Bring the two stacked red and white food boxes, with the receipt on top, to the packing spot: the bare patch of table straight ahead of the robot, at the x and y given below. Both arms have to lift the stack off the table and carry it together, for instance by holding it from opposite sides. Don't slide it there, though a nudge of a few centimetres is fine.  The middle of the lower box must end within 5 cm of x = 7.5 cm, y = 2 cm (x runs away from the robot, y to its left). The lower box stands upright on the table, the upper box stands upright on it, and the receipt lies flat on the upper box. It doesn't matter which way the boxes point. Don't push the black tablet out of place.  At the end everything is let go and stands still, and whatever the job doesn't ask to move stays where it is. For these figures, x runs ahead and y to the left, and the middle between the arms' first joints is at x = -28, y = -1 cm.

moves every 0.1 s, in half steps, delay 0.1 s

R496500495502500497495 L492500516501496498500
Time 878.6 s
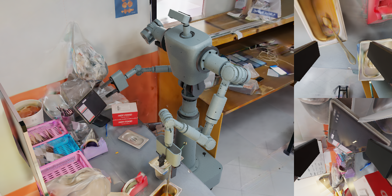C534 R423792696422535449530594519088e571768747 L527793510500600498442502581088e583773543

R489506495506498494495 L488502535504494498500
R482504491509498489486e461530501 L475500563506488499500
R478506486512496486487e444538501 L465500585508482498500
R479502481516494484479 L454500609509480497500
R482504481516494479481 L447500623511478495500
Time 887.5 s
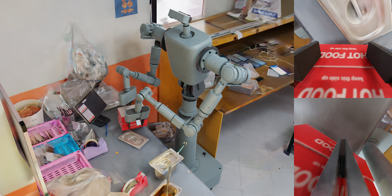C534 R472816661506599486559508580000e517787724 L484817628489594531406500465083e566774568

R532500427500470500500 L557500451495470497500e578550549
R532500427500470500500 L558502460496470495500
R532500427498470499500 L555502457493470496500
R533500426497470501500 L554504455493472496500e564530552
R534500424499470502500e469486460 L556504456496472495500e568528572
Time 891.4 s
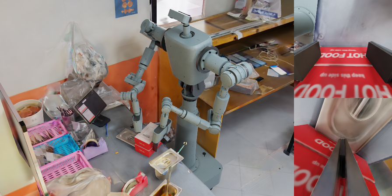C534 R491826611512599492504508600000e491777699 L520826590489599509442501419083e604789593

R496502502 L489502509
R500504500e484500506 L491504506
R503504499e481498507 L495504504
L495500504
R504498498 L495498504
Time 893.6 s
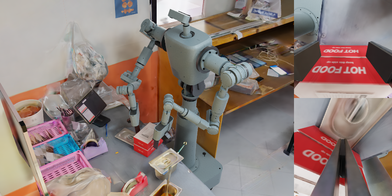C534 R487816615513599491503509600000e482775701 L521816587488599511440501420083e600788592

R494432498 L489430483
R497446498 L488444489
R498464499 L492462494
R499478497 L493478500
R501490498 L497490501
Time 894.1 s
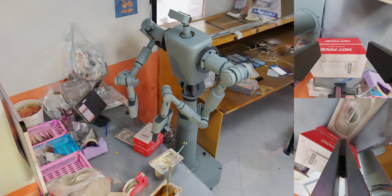C534 R485802615513599490503509600000e479771696 L519801584487599511440500420083e586784600

Le498496511
hold
hold
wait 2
R500500500500500500540
R500500500500500500540
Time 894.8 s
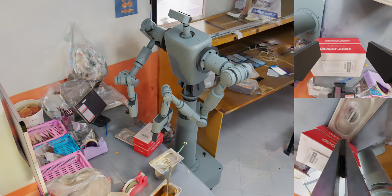C534 R485801615513599490503509600007e479771696 L518800583486598511440500420083e585783601

R500500500500500500540
R500500500500500500540
R500500500500500500528
R500500500500500500509
hold
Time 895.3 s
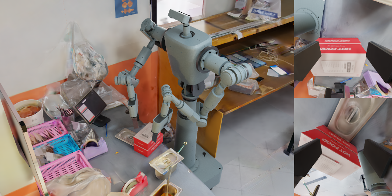C534 R485801615513599490503509600079e479771696 L518800583486598511440500420083e585783601

hold
hold
hold
hold
hold
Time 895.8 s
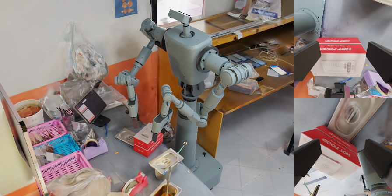C534 R485801615513599490503509600079e479771696 L518800583486598511440500420083e585783601

hold
hold
hold
hold
hold
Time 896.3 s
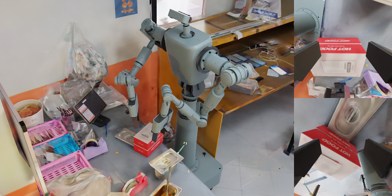C534 R485801615513599490503509600079e479771696 L518800583486598511440500420083e585783601

hold
hold
hold
hold
hold
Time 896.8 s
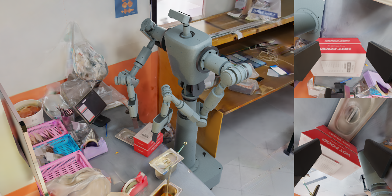C534 R485801615513599490503509600079e479771696 L518800583486598511440500420083e585783601

done
